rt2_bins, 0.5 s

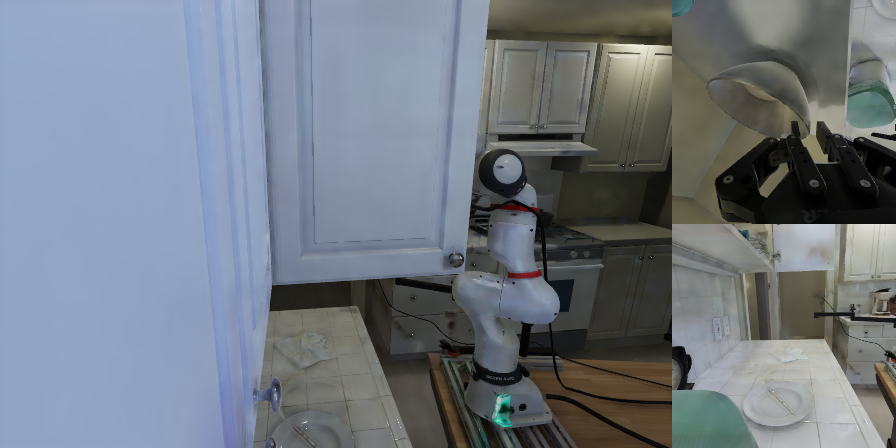R 625 107 557, 40 64 -66, -91 17 -38, 27. Camera 411 880 770, 3 -97 -25, -100 -3 0

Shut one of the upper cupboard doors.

0 126 127 129 128 128 128 179
